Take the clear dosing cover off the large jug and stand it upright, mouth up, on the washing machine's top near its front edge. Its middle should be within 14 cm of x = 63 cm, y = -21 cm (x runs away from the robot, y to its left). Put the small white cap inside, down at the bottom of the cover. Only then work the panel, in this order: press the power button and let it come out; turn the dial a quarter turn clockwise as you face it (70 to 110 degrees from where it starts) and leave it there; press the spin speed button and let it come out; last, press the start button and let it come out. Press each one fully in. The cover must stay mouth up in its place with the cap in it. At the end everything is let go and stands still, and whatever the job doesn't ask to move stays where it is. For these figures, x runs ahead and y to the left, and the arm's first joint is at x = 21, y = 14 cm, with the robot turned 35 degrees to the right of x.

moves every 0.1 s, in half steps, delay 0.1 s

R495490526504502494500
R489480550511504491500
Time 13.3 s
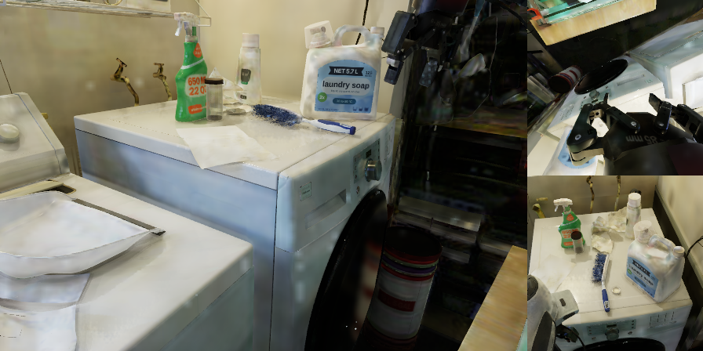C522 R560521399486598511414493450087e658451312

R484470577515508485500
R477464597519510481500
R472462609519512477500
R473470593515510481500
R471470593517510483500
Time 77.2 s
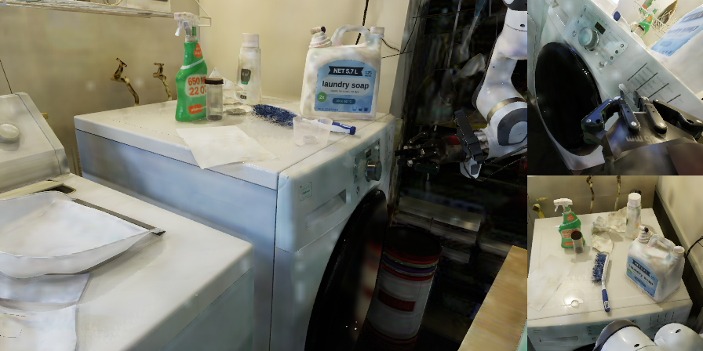C522 R597579486403524508492441580022e628469414

R483506511500502500482
R485506513500502500492
R487506511
R487504509
R491504510
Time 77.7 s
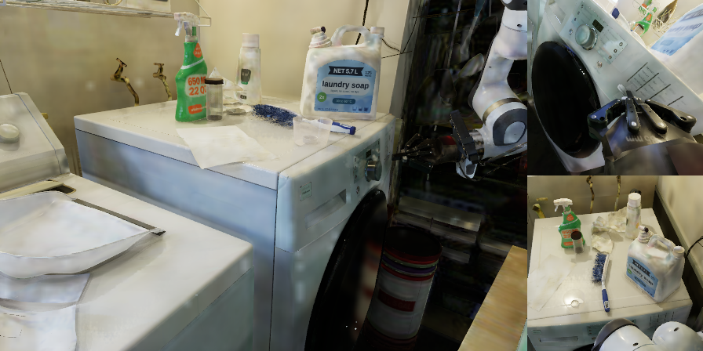C522 R595579487403523509493440580000e627469414

R494504508
R496504508
R496504508
R496504508
R496504506
R498504506
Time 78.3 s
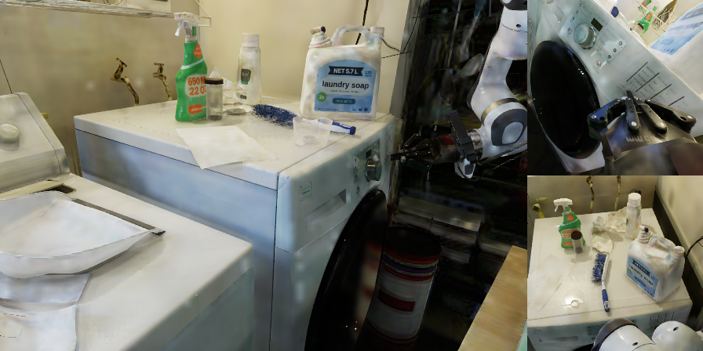C522 R594579487403524509493441580000e626469414

R500502504
R502502504
R502502504
R502502502
R502504500
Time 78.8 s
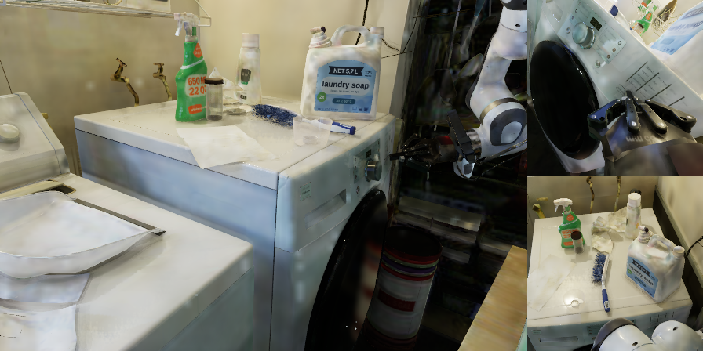C522 R594579488403524509493441580000e626469414

R502504500
R502504500
R502504500
R502504500
hold
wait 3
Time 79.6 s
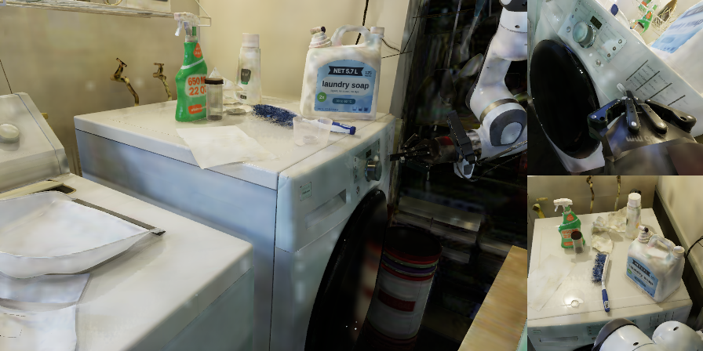C522 R594580488403524509493441580000e626470414

hold
R496498500
R494500502
R492500504
R490500503
R490502505
R490502505
R488502507
R485504509
R483504509
R481504511
R481504511
R481504511
R481504511
R481504511
R481504511
R481504511
R481504511
R481504511
R494502504
R508500496
R524496471
R539490448
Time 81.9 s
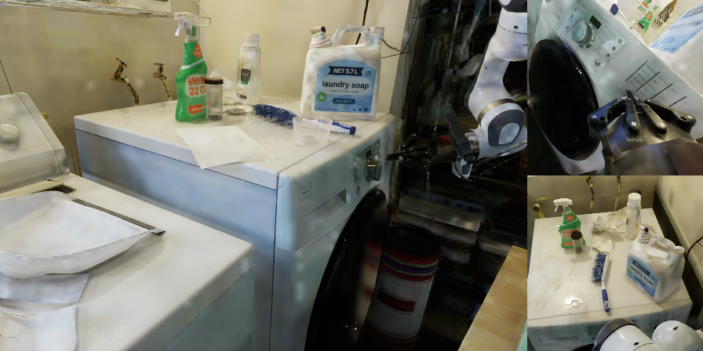C522 R593580488403523509493441580000e627470414

R518490421
R493486400500500498500
R470480394
R454476389
R448478387504500494500
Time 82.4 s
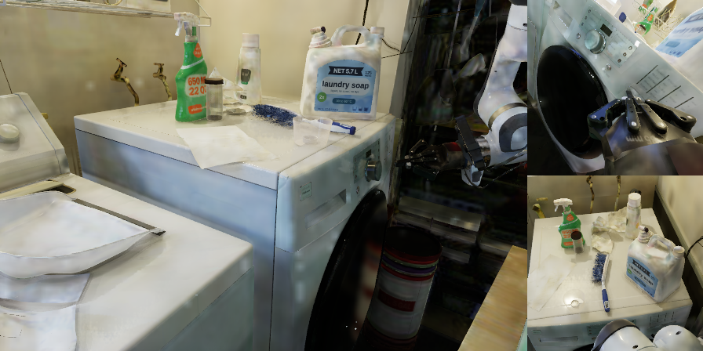C522 R595581479403523510495442582000e627467412

R448482391504500492500
R447482403504502492500
R450484417504502494500
R455484434504504494500
R463486444506504496500
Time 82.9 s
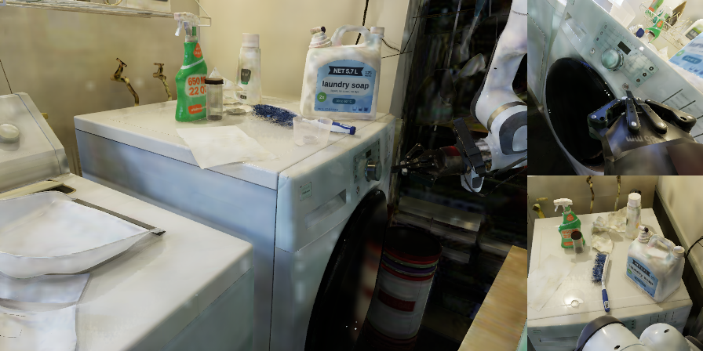C522 R586581464403525509493443582000e624459405

R476488459506504496500
R479490475506504496500
R481492487504504496500
R478494493504502496500
R478494495
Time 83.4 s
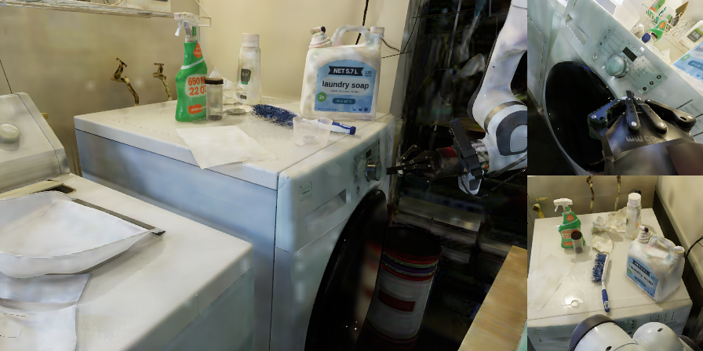C522 R582580460404525510494442582000e623457403

R480494493
R482496497
R482496499
R484496499
R488496497
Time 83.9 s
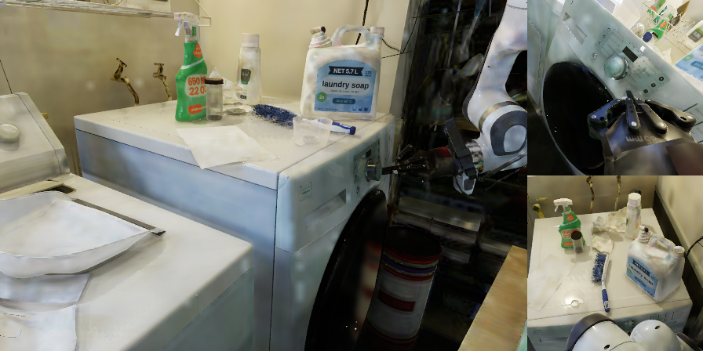C522 R579581461404525510494442581000e622457403

R492496496
R494496496
R496496496
R496494494
R498494494
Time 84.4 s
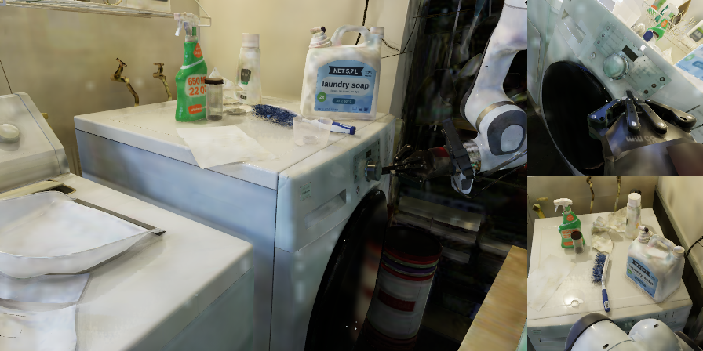C522 R578581462404526510493442581000e621457403

R500494492
R502496492
R502498494
R502500496
hold
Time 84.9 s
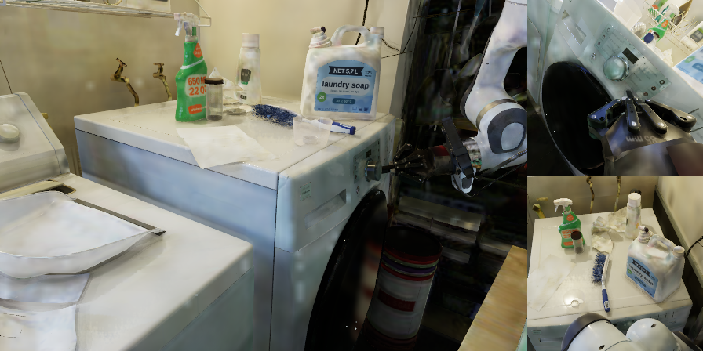C522 R578580461404526511493441581000e621456401

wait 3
R498502504
R496504506
R494504508
R491506510
R491506510
R489506509
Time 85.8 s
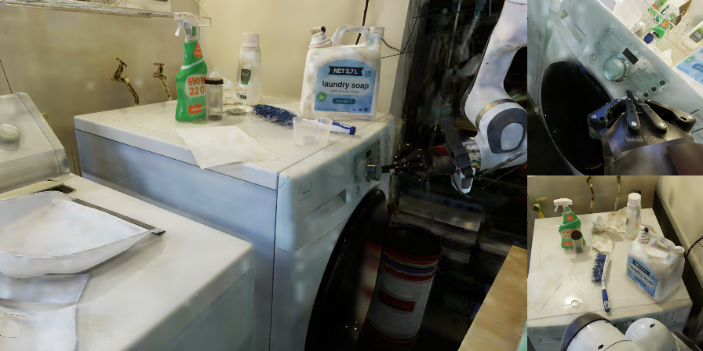C522 R577580461404526511493441581000e621456401

R489506511
R489508513
R487508513
R485508515
R485508515
R485508515
R485508515
R485508515
R485508515
R485508515
R485508515
R485508515
R498506508500500500540
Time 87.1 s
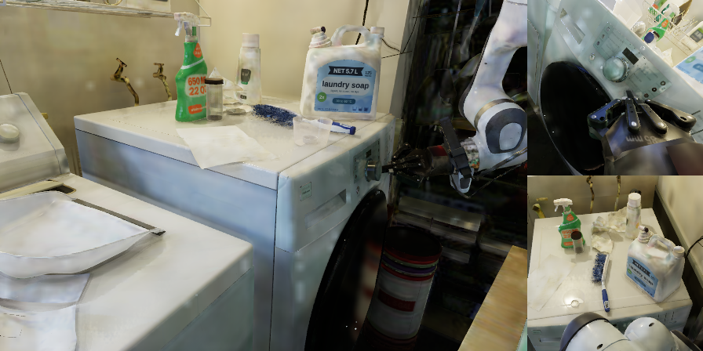C522 R576580461404526511493441580000e620456401

R510502501500500500540
R533490488500500500540
R549478481500498500540
R551474475500498502540
R568450458500498504540
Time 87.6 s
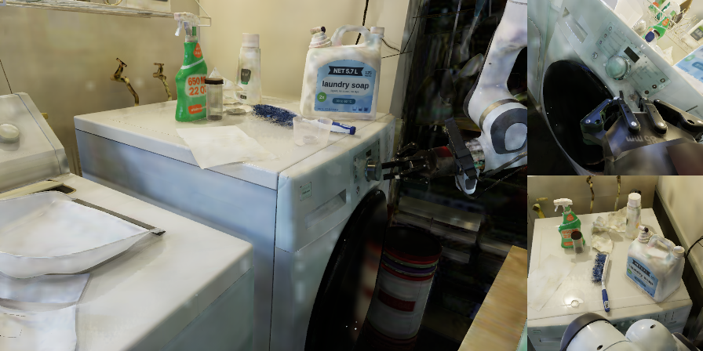C522 R580580460405528512493441581034e621455400

R579428444500496504540
R563434451500496506540
R538446466500498506532
R511464477498498506523
R497480480496494506514
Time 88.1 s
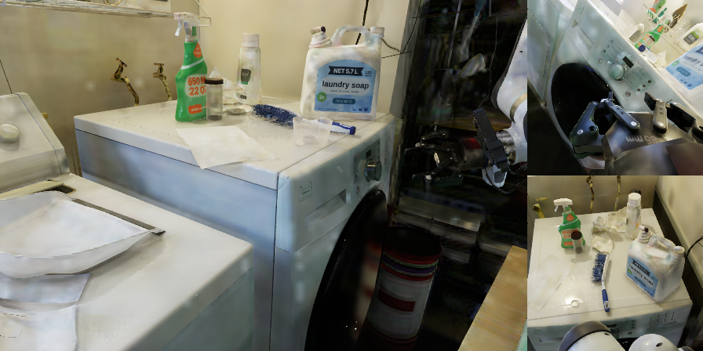C522 R592573455405528514494440580077e626450394

R497490484496494504505
R497492486496494504500
R499492490496496504500
R500494494
R502496500
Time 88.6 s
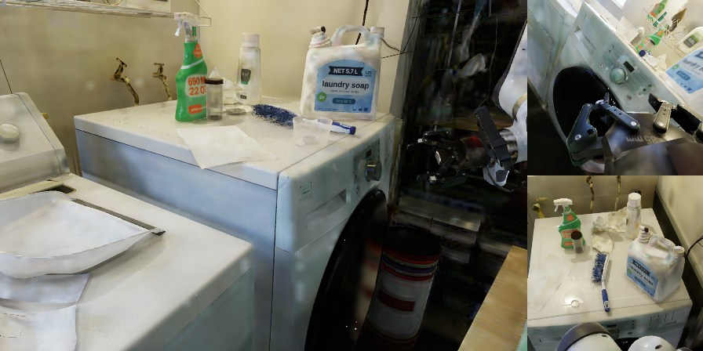C522 R591571452404527512493440580087e627449392

R504496502
R502498504
R502498504
hold
hold
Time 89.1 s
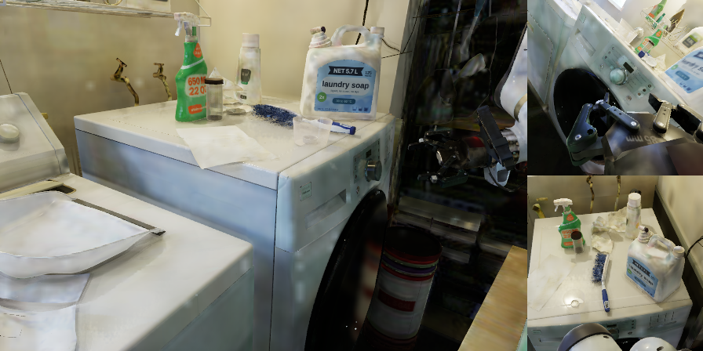C522 R591571452404526511494441581087e627449392

hold
hold
hold
hold
hold
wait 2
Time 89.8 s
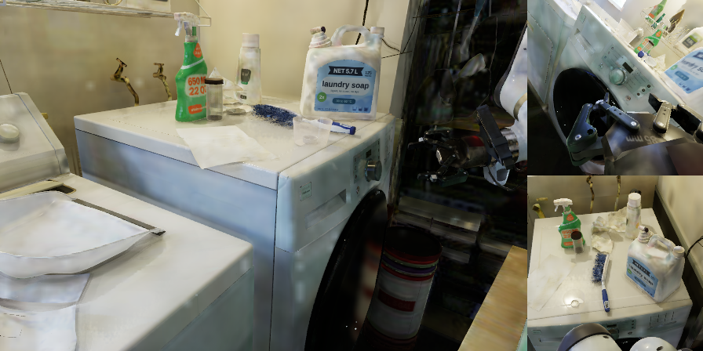C522 R591571453404526511493441580087e627449392

hold
hold
hold
hold
hold
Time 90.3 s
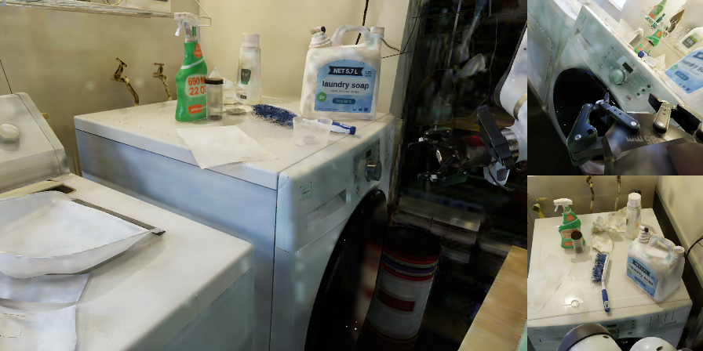C522 R591571453404526511493441580087e627449392

hold
hold
hold
hold
